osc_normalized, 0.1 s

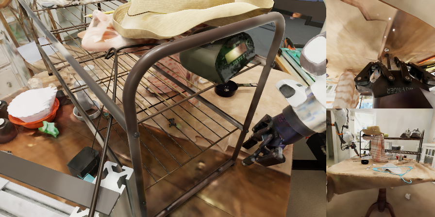R 457 532 50, 46 -9 -88, 18 98 -1, 46. Camera 661 892 496, 4 -76 -64, -100 -6 0

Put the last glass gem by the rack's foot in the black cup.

[0.000, 0.002, -0.028, 0.000, 0.000, 0.000, 0.06]
